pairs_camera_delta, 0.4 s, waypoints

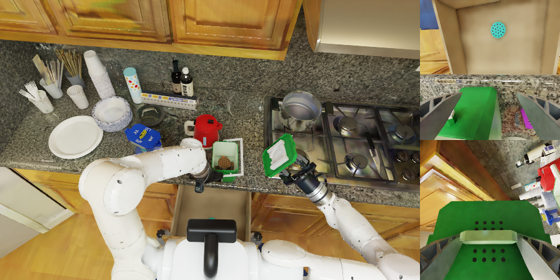R 275 65 974, -70 -71 7, -50 55 67, 64. L -2 177 1093, 23 43 87, -96 -6 28, 73. Camera 1113, 1 -55 -83

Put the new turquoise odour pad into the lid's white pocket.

R: position x=+0 y=+0 z=+0 rotation rx=+0.1 ry=+0.0 rz=+0.1 grip=-41 | L: position x=-2 y=+124 z=+101 rotation rx=-15.0 ry=-16.7 rz=-15.9 grip=+1
